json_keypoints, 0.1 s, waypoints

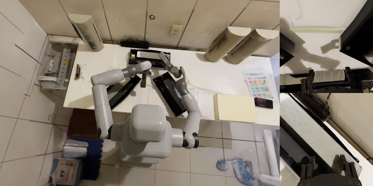R 651 -87 100, 74 40 -55, 64 -68 37, 58. L 510 40 68, 24 0 -97, 1 100 0, 72. Camera -12 48 1175, 30 1 -95, 10 -100 2
{"right": {"points": [562.1, -134.0, 165.4, 626.1, -60.1, 85.6, 675.5, -112.9, 114.3]}, "left": {"points": [480.8, 39.9, 184.7, 509.9, 86.2, 68.3, 509.4, -6.2, 68.1]}}

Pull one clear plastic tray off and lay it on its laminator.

{"right": {"points": [562.6, -136.7, 151.5, 625.6, -63.2, 70.7, 675.3, -116.4, 98.6]}, "left": {"points": [485.6, 40.4, 176.5, 514.2, 66.2, 59.8, 514.3, 14.0, 60.0]}}
